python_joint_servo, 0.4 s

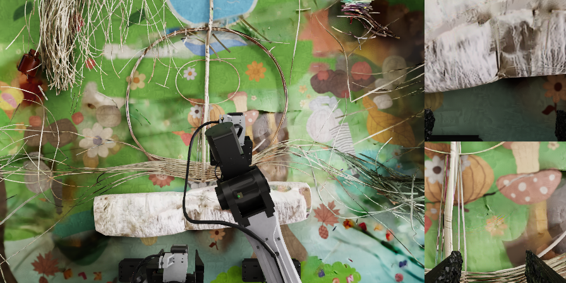R joints 22 116 104 -57 8 19, 447 -53 143, 37 0 -93, 2 -100 1, 51. L joints -61 58 51 -73 -17 -58, 128 85 146, 34 1 -94, -4 -100 -3, 94. Camera 447 -6 722, -1 0 -100, 0 -100 0
right.servo_j([0.386, 2.029, 1.816, -1.001, 0.144, 0.333])
right.gripper.move(0.051)
left.servo_j([-1.062, 1.017, 0.893, -1.281, -0.299, -1.004])
left.gripper.move(0.094)

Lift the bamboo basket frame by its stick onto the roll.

right.servo_j([0.462, 2.417, 2.275, -1.059, 0.197, 0.455])
right.gripper.move(0.050)
left.servo_j([-1.350, 1.222, 0.819, -1.134, -0.344, -1.462])
